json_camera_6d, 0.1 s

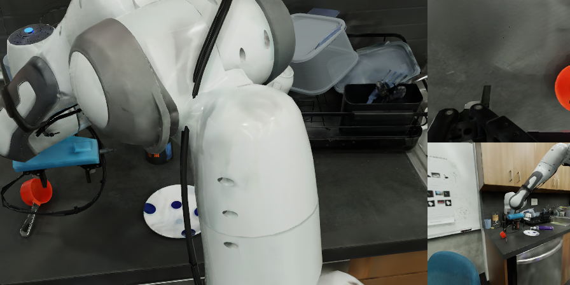R -283 76 1104, -2 71 70, -99 10 -12, 80. Camera 831, 0 -76 -65
{"arm": {"position": [-0.283, 0.076, 1.104], "rotation": [0.155, 0.698, -0.700, -0.988, 0.097, -0.122], "gripper": 0.080}}

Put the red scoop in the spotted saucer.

{"arm": {"position": [-0.302, 0.079, 1.111], "rotation": [0.131, 0.720, -0.681, -0.991, 0.088, -0.098], "gripper": 0.080}}
